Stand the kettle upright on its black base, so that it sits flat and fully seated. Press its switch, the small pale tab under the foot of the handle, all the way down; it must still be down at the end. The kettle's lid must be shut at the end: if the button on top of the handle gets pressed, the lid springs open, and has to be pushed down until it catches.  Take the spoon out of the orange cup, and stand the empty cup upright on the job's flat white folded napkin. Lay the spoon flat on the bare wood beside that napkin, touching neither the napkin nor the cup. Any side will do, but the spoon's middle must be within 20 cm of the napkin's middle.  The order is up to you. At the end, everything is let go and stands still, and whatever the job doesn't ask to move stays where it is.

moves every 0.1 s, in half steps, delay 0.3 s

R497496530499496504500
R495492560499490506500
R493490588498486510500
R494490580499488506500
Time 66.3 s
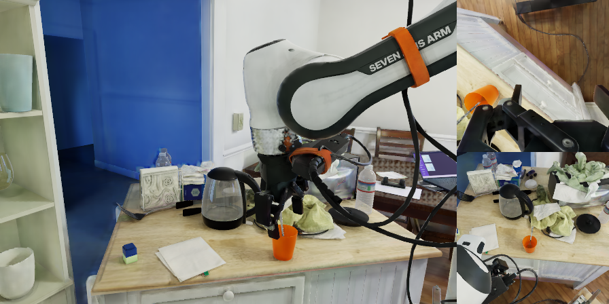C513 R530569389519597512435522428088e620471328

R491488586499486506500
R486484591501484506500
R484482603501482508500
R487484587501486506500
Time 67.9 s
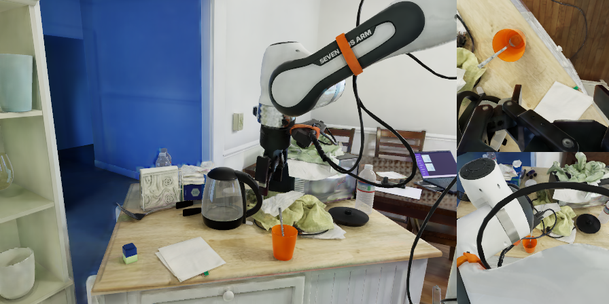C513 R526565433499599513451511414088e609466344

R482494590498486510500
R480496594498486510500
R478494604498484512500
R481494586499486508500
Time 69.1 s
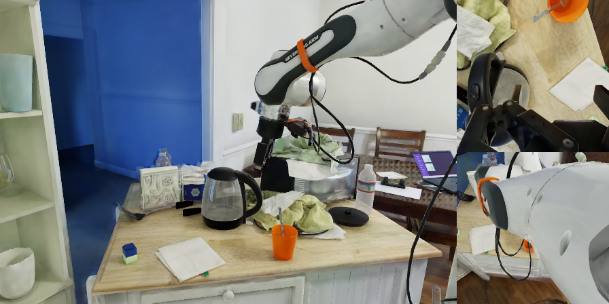C513 R523565467484598509468504405088e593467363

R485504597501486508500
R483504597499484508500
R483502601498484510500
R487500587497486508500
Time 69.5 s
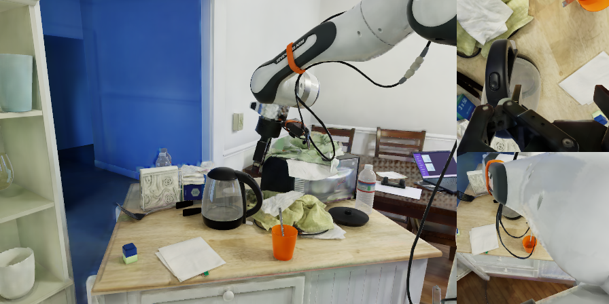C513 R522566480479597509473503404088e587470371

R486500579497486508500
R486498569497486508500
R484496562497488508500
R488496555497488506500
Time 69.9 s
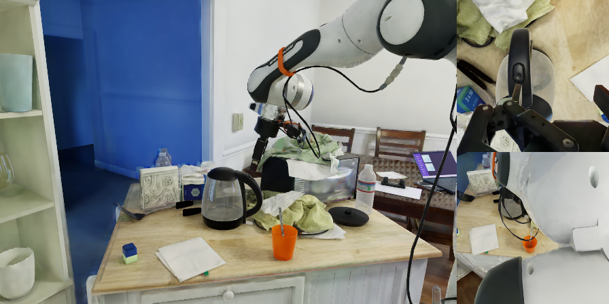C513 R521568491475596508479503402088e582474379

R489494547497490506500
R488494541497490506500
R487492534497492506500
R487492530497492506500
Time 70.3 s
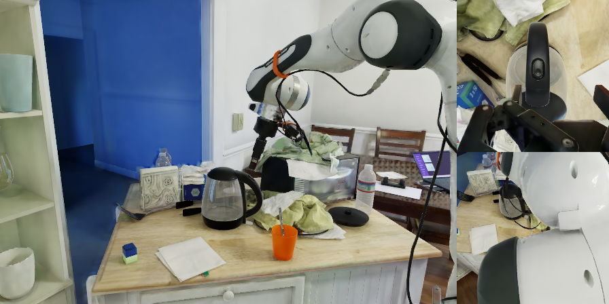C513 R520569498473596507482502402088e579477384

R488492528497492506500
R490494529497492506500
R490492525497494506500
R491492519497494504500
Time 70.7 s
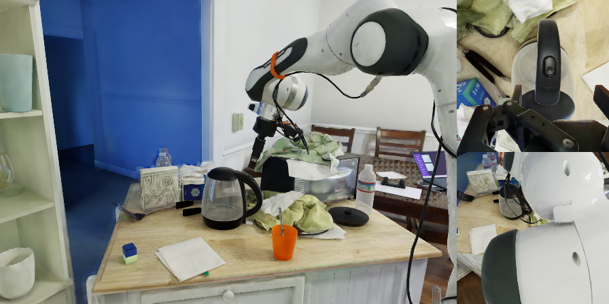C513 R520569502472596506484502401088e577479388

R492492513497496504500
R493490509497496504500
R493490507497496504500
R493490507497496504500
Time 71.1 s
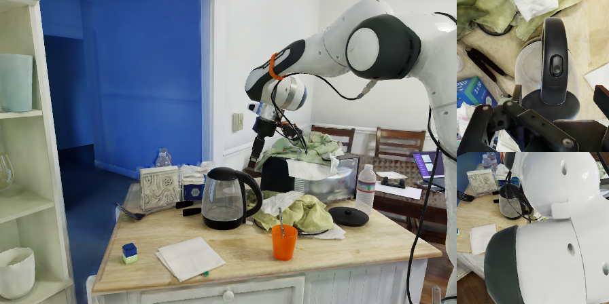C513 R519569504471596506485502401088e576481389

R495492507
R497494506
hold
hold
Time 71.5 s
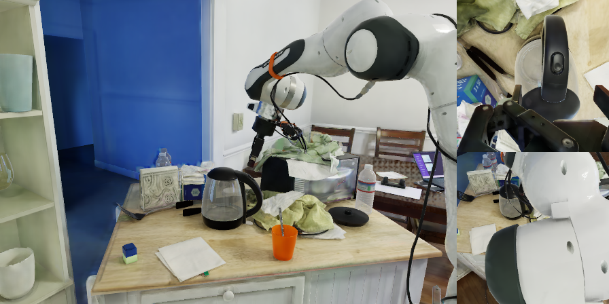C513 R519568505470595505487501401088e576481390

hold
hold
hold
hold
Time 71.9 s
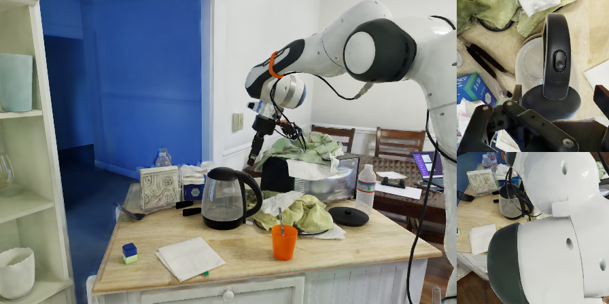C513 R518568505470595504487500401088e576482391

hold
R491528491500504500487
R480554483500506500487
R477564480500508500488
R476574486502508500494
R479572493504508499495
